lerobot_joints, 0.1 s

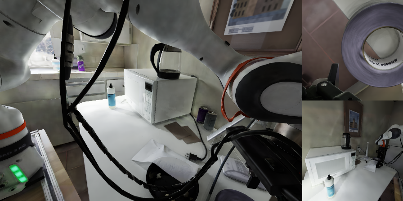R joints -40 43 -24 -83 20 123 -15, 378 -614 147, -1 0 -100, 82 57 0, 88. Camera 72 -521 460, 70 61 -37, 67 -74 6
{"j1.pos": -39.8, "j2.pos": 43.1, "j3.pos": -24.2, "j4.pos": -82.7, "j5.pos": 19.6, "j6.pos": 122.8, "j7.pos": -14.7, "grip.pos": 100}

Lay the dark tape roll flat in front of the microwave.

{"j1.pos": -39.9, "j2.pos": 43.3, "j3.pos": -24.2, "j4.pos": -82.7, "j5.pos": 19.6, "j6.pos": 123.1, "j7.pos": -14.7, "grip.pos": 100}
